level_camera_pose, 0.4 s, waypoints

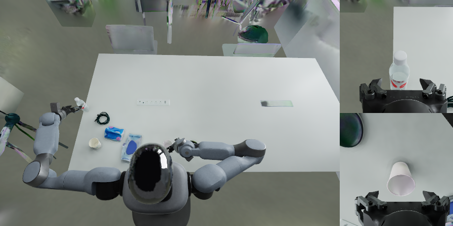R 23 1147 315, -30 89 34, -74 0 -67, 94. L -709 1122 610, 2 70 71, 100 -1 -2, 82. Camera 1274, 2 90 45, 100 -2 0
R506787329470589534426500433094 L323780403502570571600499498082

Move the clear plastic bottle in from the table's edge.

L323794417501570572600499499085
